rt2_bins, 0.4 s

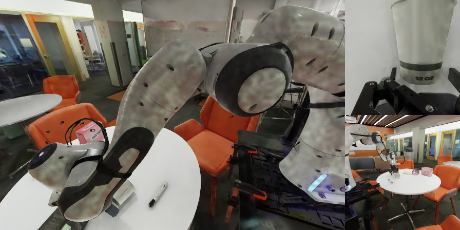R 649 267 31, -5 -22 -97, -98 20 1, 88. Camera 294 451 587, 33 -81 -48, -93 -36 -4

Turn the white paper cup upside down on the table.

0 128 127 121 128 128 128 0
